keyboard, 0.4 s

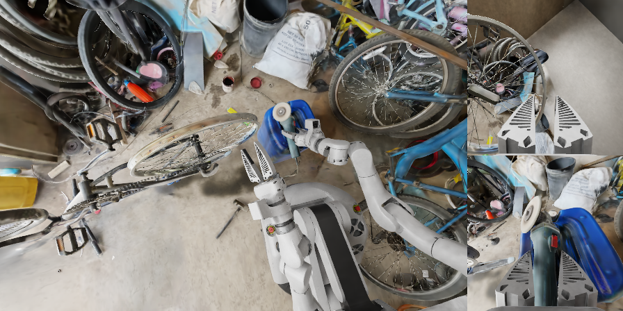R 310 952 317, -26 82 51, 96 17 22, 74. L 58 582 130, -39 -4 92, 59 -78 21, 53. Camera 1416, 0 98 19, 100 0 0

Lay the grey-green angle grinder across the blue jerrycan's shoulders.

R> r2
